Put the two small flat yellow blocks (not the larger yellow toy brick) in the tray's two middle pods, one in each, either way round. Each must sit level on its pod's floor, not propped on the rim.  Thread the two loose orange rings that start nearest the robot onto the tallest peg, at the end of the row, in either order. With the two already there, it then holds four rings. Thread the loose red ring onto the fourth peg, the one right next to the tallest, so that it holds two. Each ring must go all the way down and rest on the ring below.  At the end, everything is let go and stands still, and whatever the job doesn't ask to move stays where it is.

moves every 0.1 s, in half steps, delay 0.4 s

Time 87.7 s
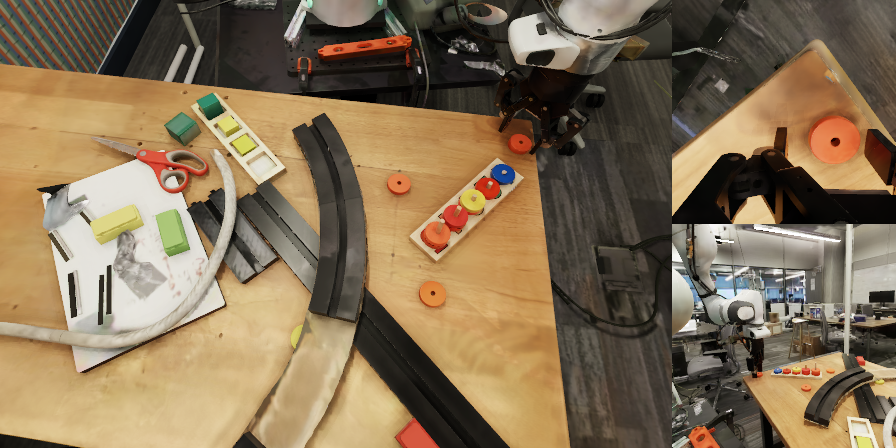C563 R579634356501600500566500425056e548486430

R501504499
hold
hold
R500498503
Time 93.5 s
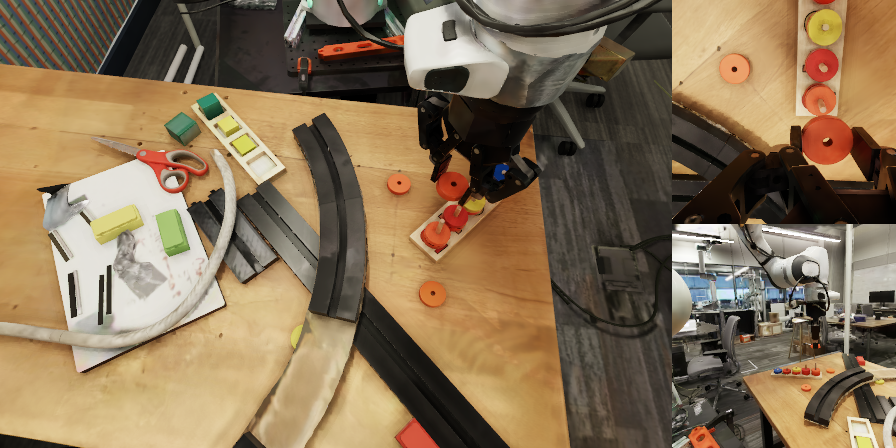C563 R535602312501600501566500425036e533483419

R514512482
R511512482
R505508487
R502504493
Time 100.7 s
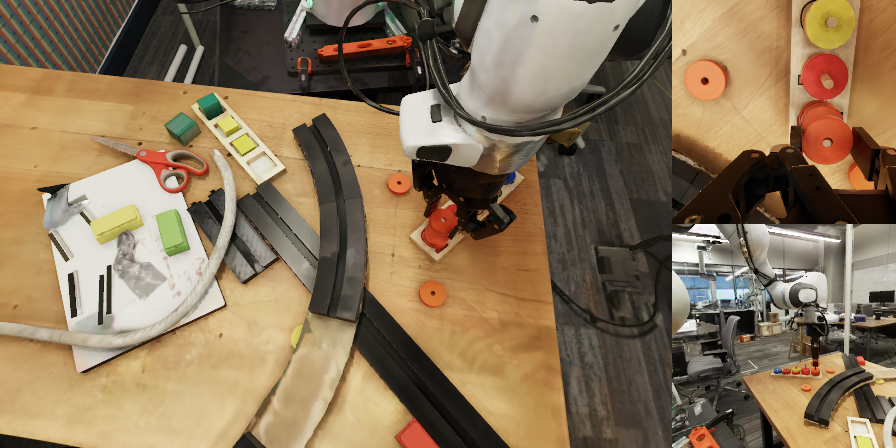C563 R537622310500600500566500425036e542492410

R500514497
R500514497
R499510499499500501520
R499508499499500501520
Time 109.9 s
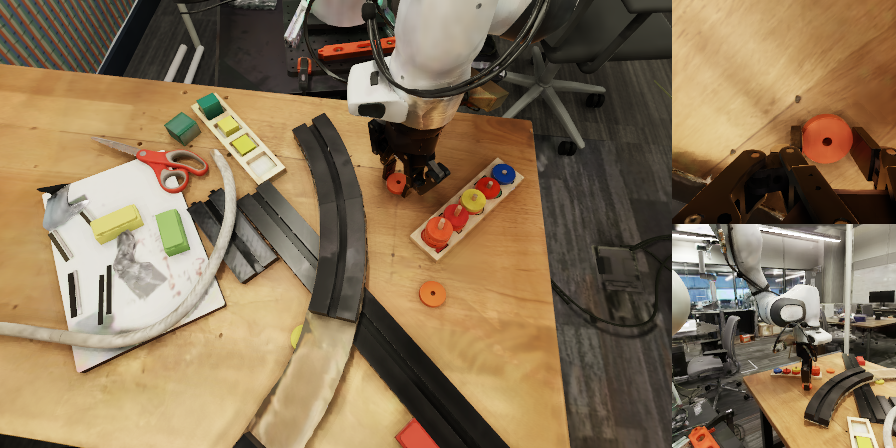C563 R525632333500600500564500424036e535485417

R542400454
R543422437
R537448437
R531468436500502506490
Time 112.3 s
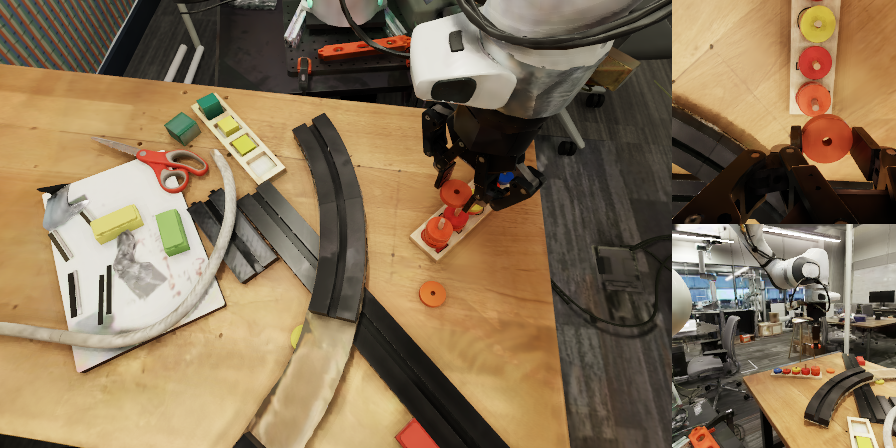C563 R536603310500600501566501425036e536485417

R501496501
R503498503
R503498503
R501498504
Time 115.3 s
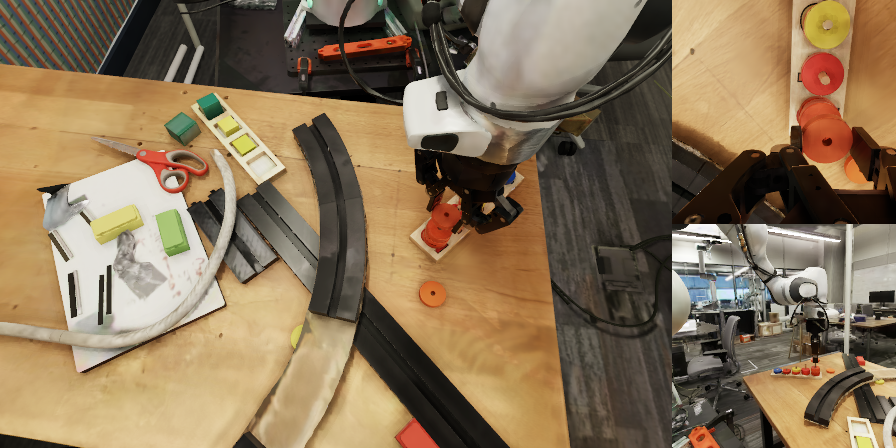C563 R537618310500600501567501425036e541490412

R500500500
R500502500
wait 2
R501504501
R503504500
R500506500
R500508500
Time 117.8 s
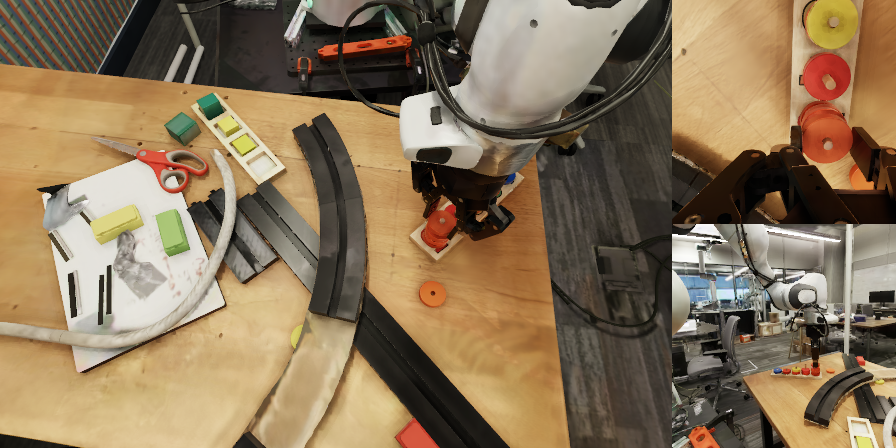C563 R537623310500600500567500425036e543493410

hold
R502498496
R502498496
R502498496
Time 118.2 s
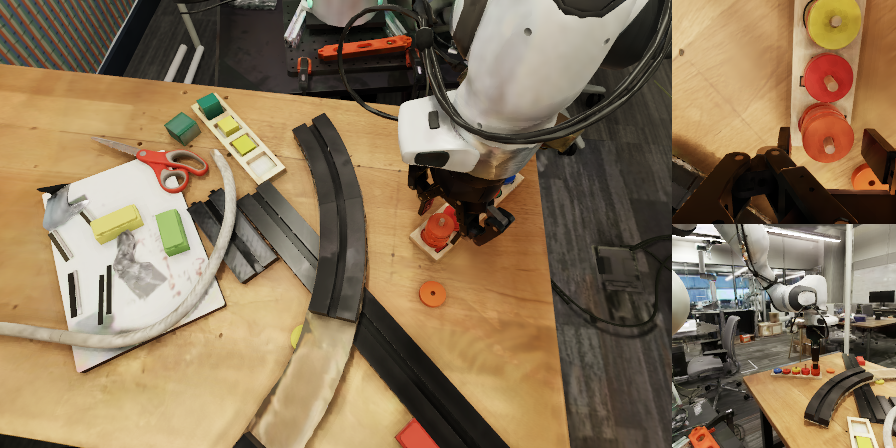C563 R537624310500600500567500425056e543493409

hold
hold
hold
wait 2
R500478503
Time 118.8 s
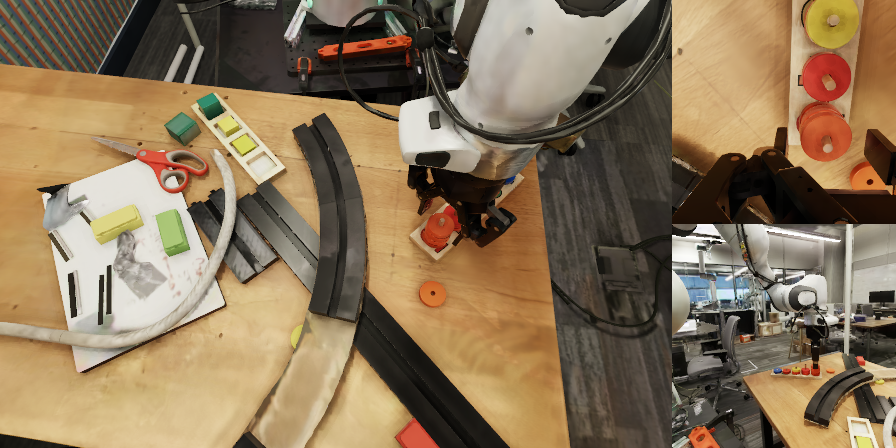C563 R537623310500600500567500425056e543493409

R501452501
R500422503
R498396510
R499386517
R502388523
R502420526
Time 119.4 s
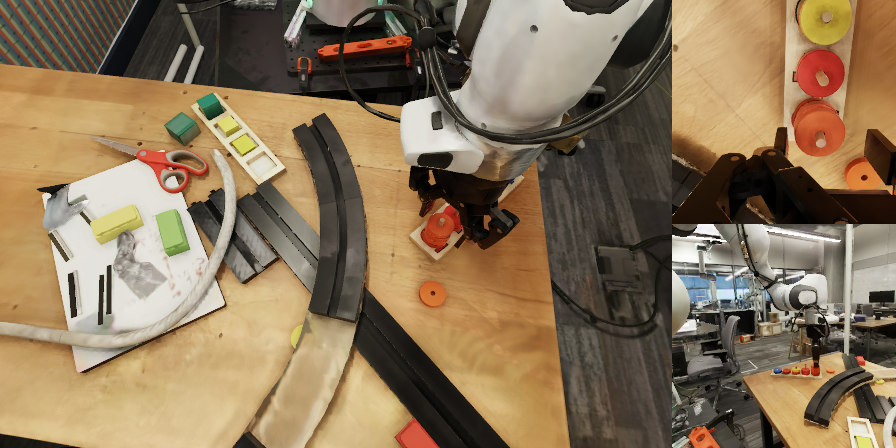C563 R537621308500600499567500426056e542492410

R500450524503506500500
R497476524504506502500
R496490525504504504500
R495494524504504504500
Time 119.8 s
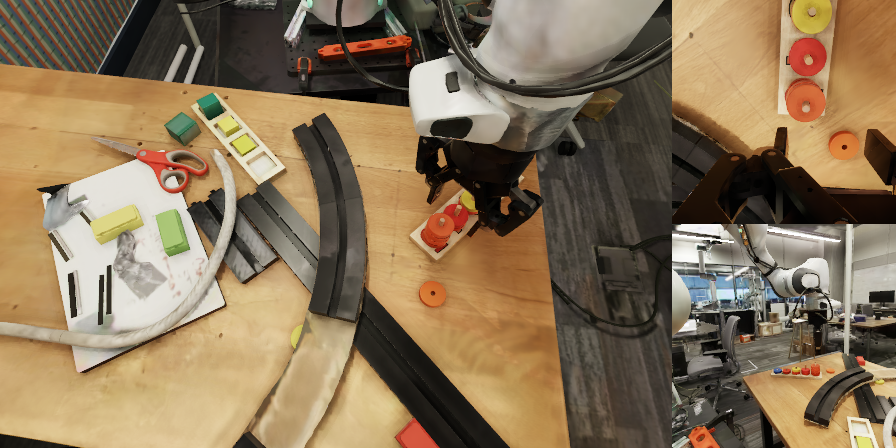C563 R537606307501600499568498427056e539488414

R495492524504504504500
R498494521
R499494517
R499494511
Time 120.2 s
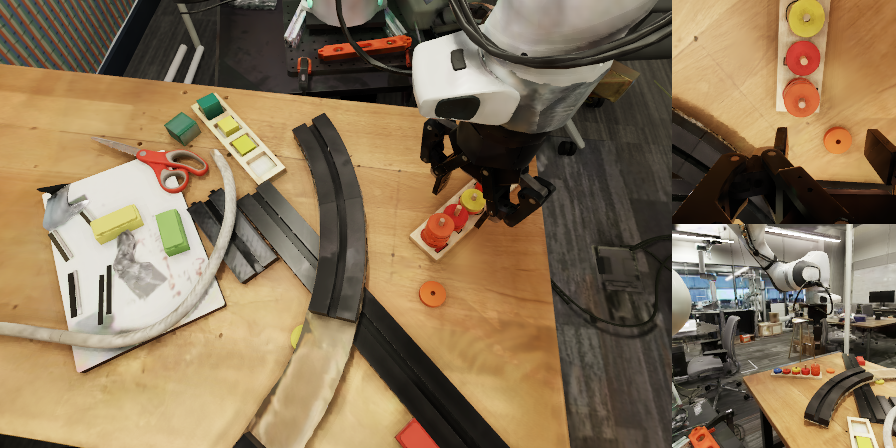C563 R537604307501600499568499427056e537486416

R498496507
R500498503
R500498500
hold
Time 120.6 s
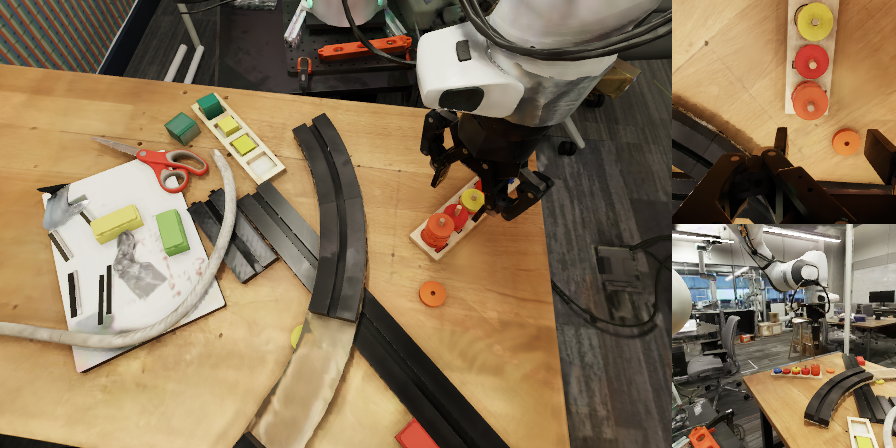C563 R537604310499600500567501426056e537485417

hold
hold
hold
hold
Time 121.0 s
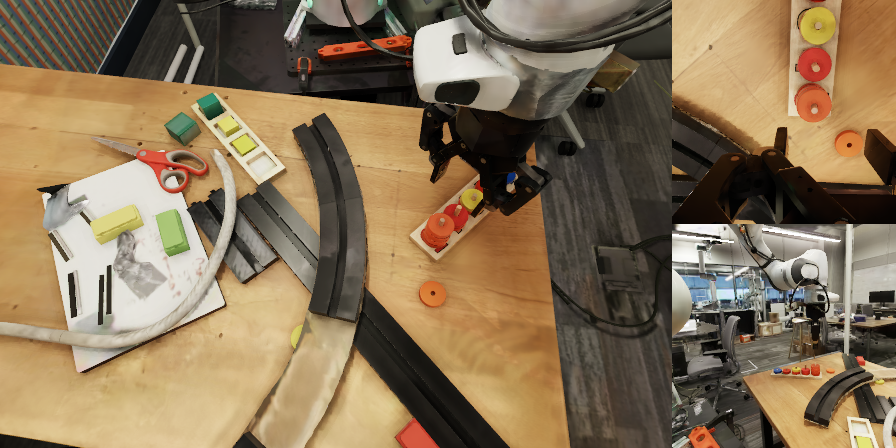C563 R537603310500600501567500425056e536485417

hold
hold
hold
hold
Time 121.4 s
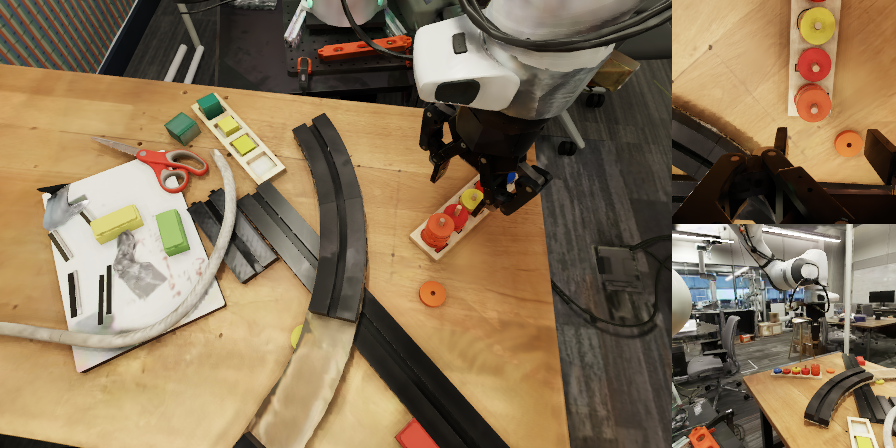C563 R537603310500600501567500425056e536484417

hold
hold
hold
hold
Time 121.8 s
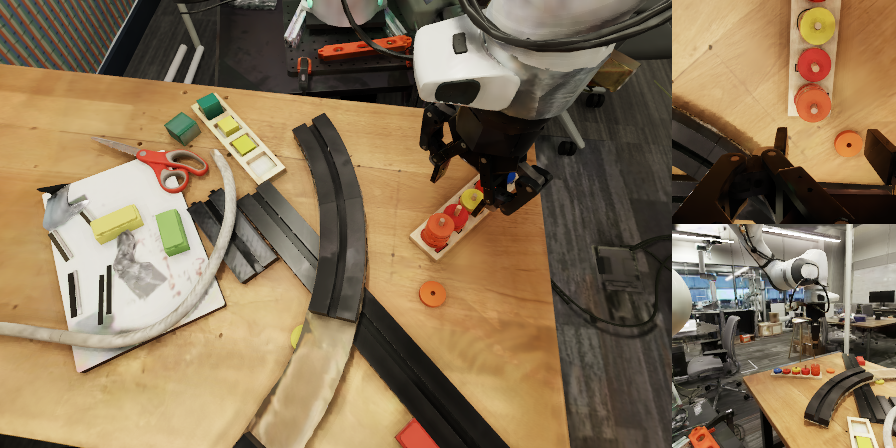C563 R537603310500600501567500425056e536484417

hold
hold
hold
hold
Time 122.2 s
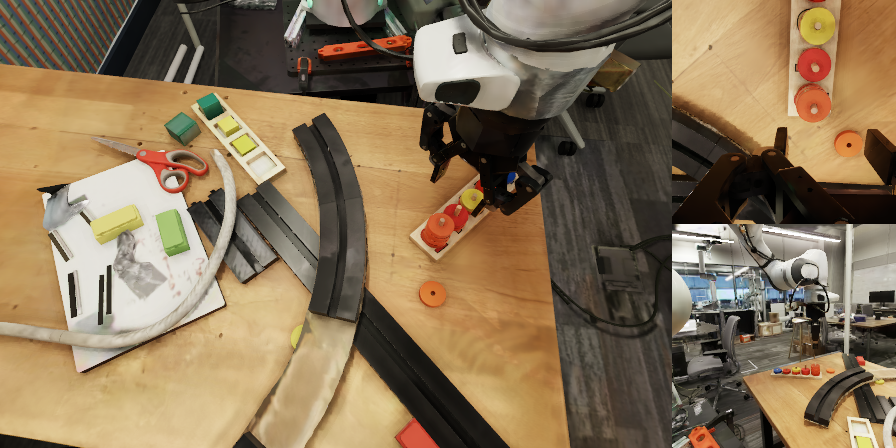C563 R537603310500600501567500425056e536484417

done
